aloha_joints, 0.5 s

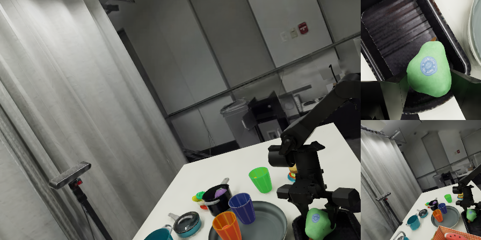R joints -29 132 98 -58 -21 -95, 399 -154 38, 14 33 -94, 91 -41 -1, 51. Camera 327 415 530, 48 -87 -15, -82 -37 -44
[-0.509, 2.303, 1.708, -1.013, -0.360, -1.662, 0.59]

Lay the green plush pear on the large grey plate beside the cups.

[-0.508, 2.269, 1.772, -1.103, -0.365, -1.637, 0.44]
